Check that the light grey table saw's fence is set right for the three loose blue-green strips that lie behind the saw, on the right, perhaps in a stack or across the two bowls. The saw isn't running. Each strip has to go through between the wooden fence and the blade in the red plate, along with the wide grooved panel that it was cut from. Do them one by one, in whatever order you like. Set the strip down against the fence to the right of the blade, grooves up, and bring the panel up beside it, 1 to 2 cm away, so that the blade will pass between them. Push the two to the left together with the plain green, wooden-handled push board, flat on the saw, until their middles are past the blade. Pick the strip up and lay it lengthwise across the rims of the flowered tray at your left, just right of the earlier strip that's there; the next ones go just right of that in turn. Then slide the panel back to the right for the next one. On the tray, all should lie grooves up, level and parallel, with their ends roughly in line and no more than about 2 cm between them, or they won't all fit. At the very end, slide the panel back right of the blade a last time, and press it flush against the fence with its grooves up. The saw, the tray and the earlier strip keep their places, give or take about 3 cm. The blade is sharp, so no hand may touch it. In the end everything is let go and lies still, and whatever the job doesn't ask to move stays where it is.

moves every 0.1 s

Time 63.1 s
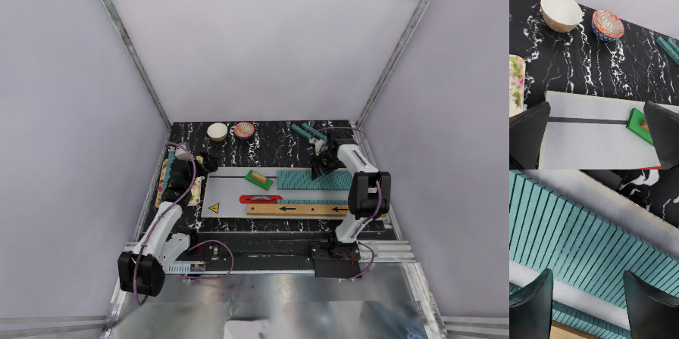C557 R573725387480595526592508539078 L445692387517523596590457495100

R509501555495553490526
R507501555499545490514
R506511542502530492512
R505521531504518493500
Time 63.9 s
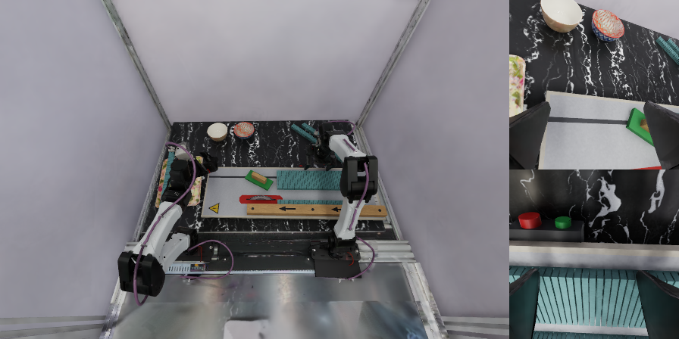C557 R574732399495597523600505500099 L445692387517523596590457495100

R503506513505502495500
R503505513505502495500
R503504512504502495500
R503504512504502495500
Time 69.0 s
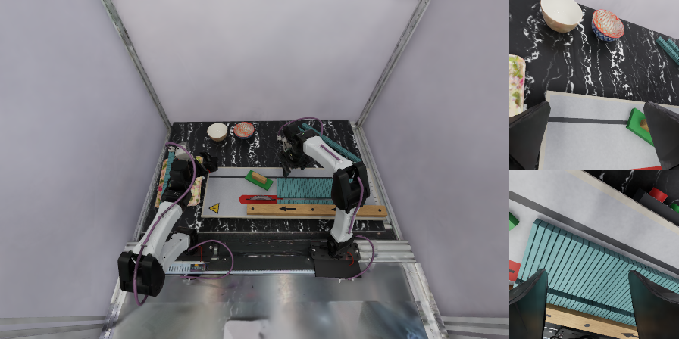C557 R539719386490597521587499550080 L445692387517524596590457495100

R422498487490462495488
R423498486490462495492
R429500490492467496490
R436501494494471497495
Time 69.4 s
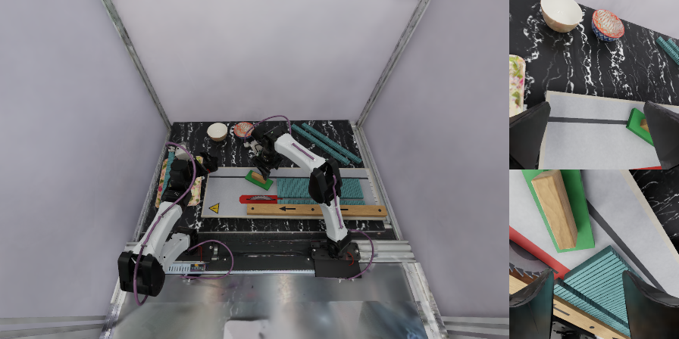C557 R515717384486598512565500576070 L445692387517524596590457495100

R452511502498480499490
R464520509501487501493
R482526509502495501486
R488525512504499503490
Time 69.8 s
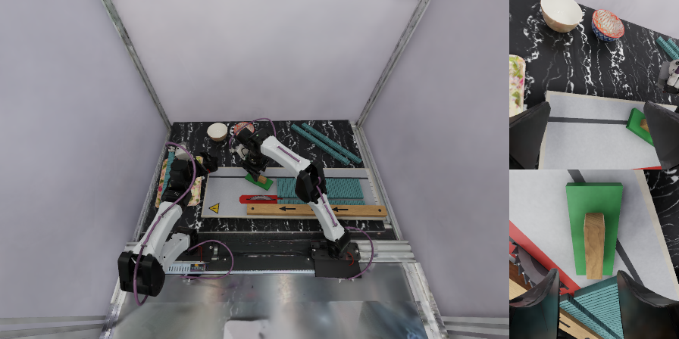C557 R501720383485599508551501586058 L445692387517524596590457495100

R495527508503500502488
R502528503500501499494
R501515504
R498502507503501502500
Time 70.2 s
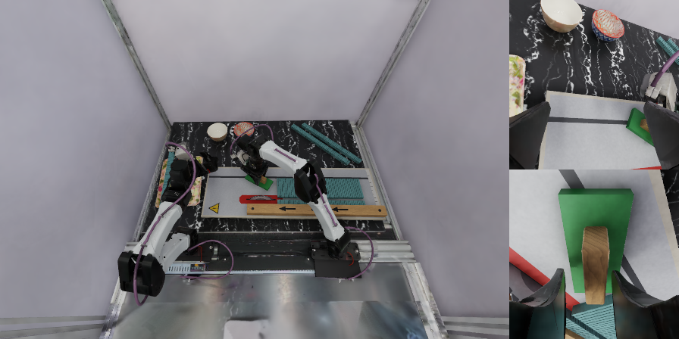C557 R502730383487599506551502586046 L445692387517524596590457495100

R497498508503501502500
R498498506503501502500
R499497506
R499498506
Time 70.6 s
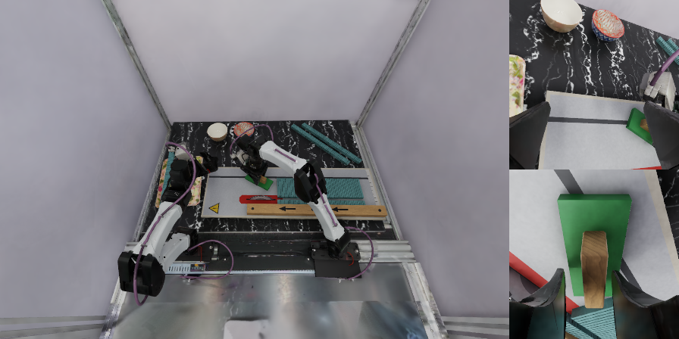C557 R501730383486599506551501586046 L445692387517524596590457495100

R499496505
R499496503
R500496502
R501497501
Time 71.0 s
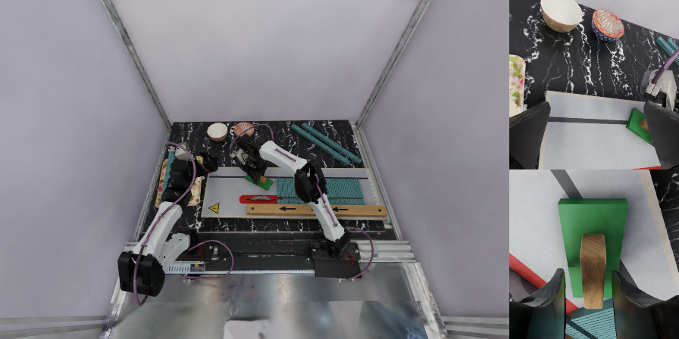C557 R501730384485599508551501586046 L445692387517524596590457495100

hold
hold
hold
hold
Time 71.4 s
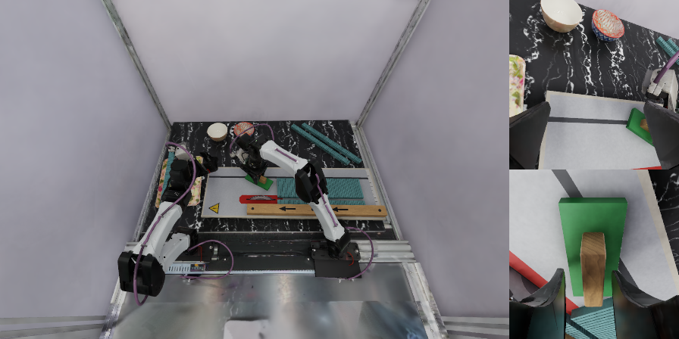C557 R501729384484598509551501586046 L445692387517524596590457495100

R500501500500500499479
R500501500500500499479
R500501500499500499465
R501501500499500500480
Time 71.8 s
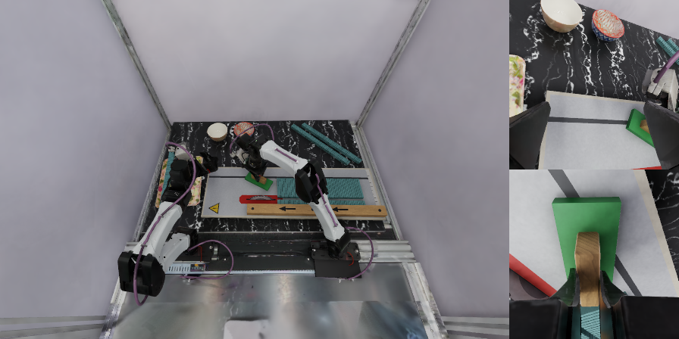C557 R501729385485598509551499586020 L445692387517524596590457495100

R500501499499500500486
R499501499499499500487
R499501499499499500487
R501501497498500499490
R502501495497500498490
R506496492495500497490
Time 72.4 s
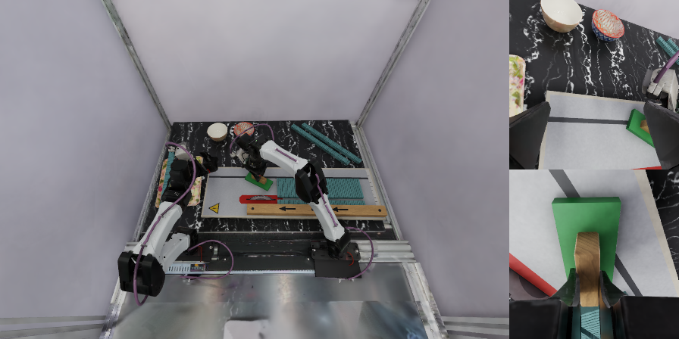C557 R502729384486599509551500586020 L445692387517524596590457495100

R509491491494500495490
R507478495495501497490
R505468498497501498490
R505465504501503501490
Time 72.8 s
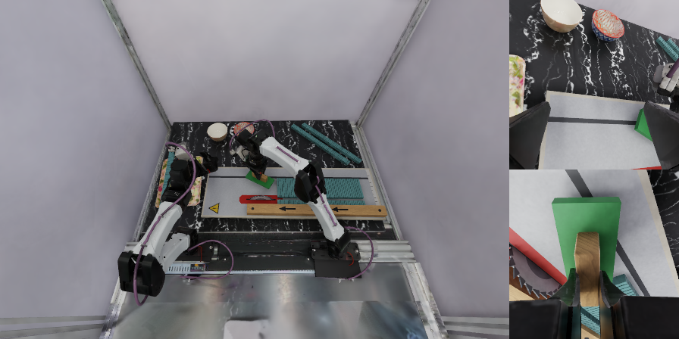C557 R502721384487599508551500586020 L445692387517524596590457495100

R506467509504505504490
R525479509503509503490
R540484510503512504490
R564481506503515503490
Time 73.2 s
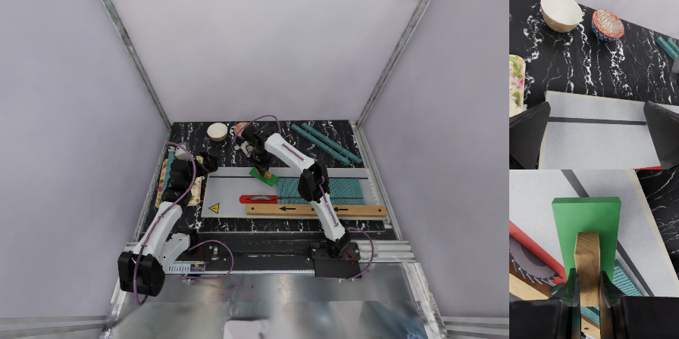C557 R507718385488599508555500583020 L445692387517524596590457495100

R577477504505517504490
R581478503506518504490
R582484501505518503490
R580493498505517503490
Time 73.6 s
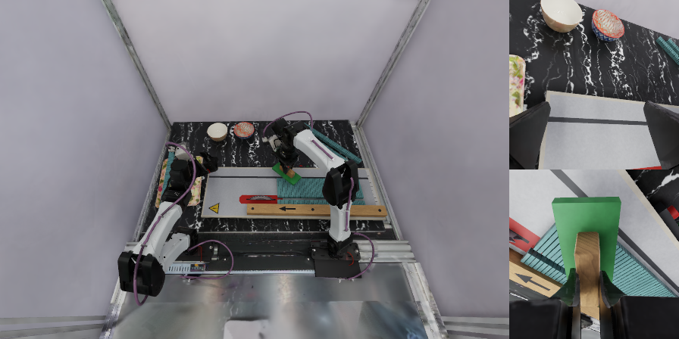C557 R537711384489599512573500568020 L445692387517524596590457495100

R580501495503516502490
R581506490503515501490
R580506490503514501490
R580507489504514501490
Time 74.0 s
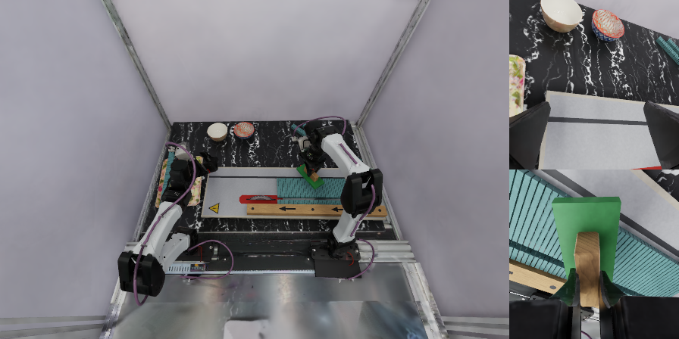C557 R564712379492599514586500551020 L445692387517524596590457495100

R580507488503514501490
R581509488502514501490
R581511487502513500490
R582511489502513500490
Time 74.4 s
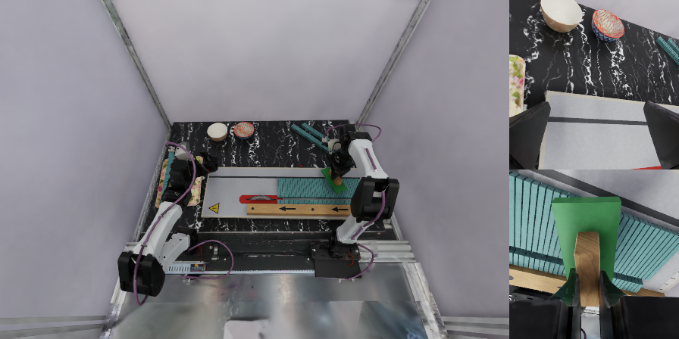C557 R591714375495599515595500531020 L445692387517524596590457495100

R583510490502513500490
R583508489502514500490
R582510488501514500490
R578510492502513500490
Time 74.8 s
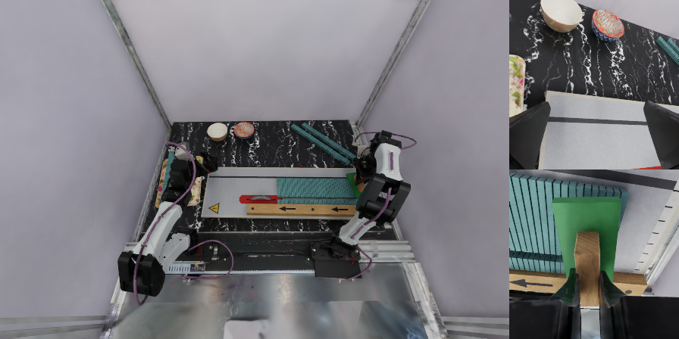C557 R617717368498599515599501510020 L445692387517524596590457495100

R575508497503512498490
R557513501504509498490
R540519502503506499490
R519520503
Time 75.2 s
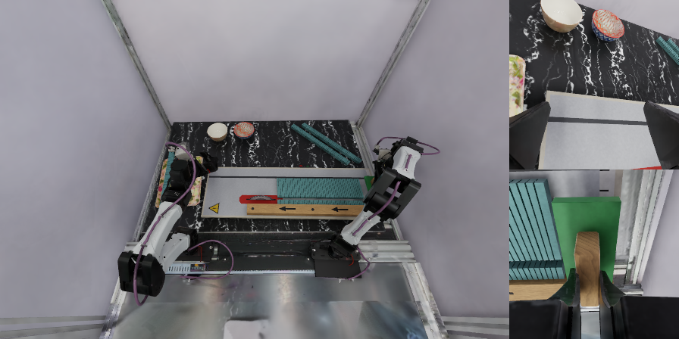C557 R634720366501599516600499497020 L445692387517524596590457495100

R506519502
R500515502
R498512501
R500506503
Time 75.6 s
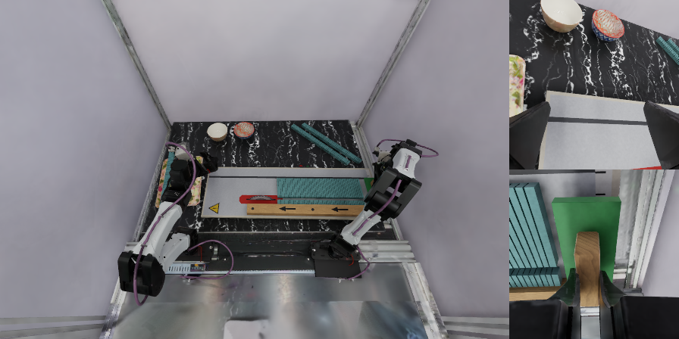C557 R634723366501599516600499496020 L445692387517524596590457495100

R500505504
R500505503
R499505502
R499504501
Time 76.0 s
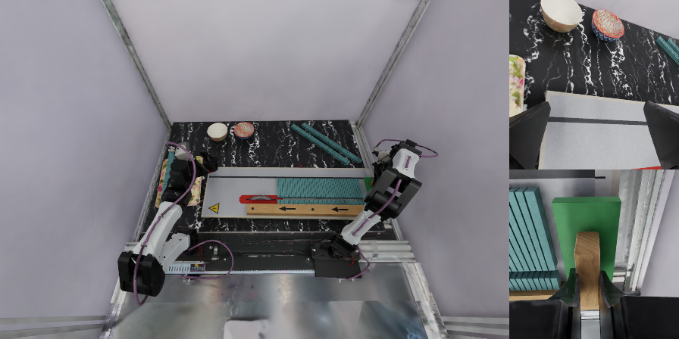C557 R635724367501599517600499497020 L445692387517524596590457495100

R499502500
hold
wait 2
R499505501
R499510501502501500490
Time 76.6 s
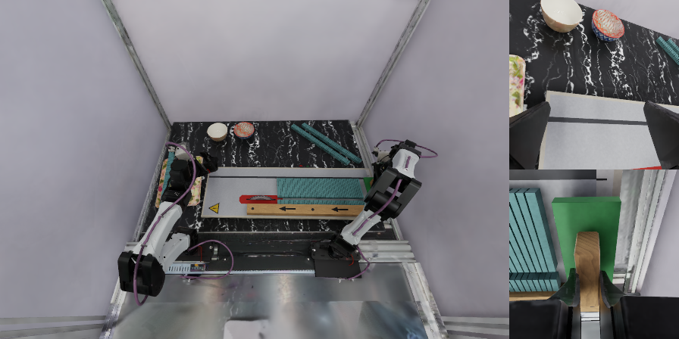C557 R634724367501598518600500498020 L445692387517524596590457495100

R492511501502502502490
R486510501501503503490
R479502504501503503490
R476497505502504501490
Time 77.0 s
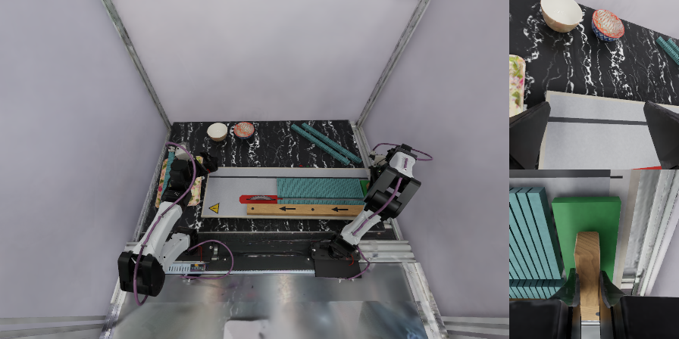C557 R631729366498599516600503497020 L445692387517524596590457495100

R468495506502504500490
R463494505502504500490
R460494504501505500490
R460494503501505500490
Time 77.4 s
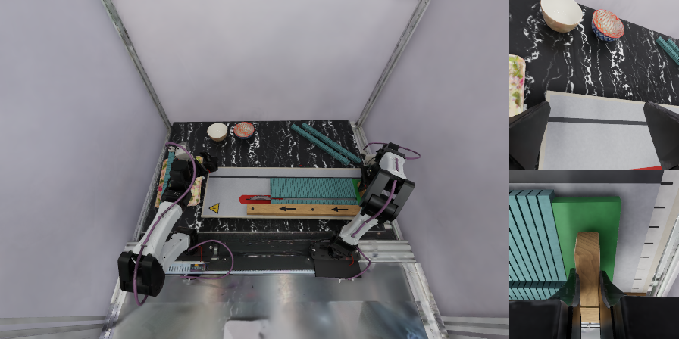C557 R622729367497598517600503498020 L445692387517524596590457495100

R461494503501506499490
R462495502501506499490
R463495502501506499490
R464496502501506499490
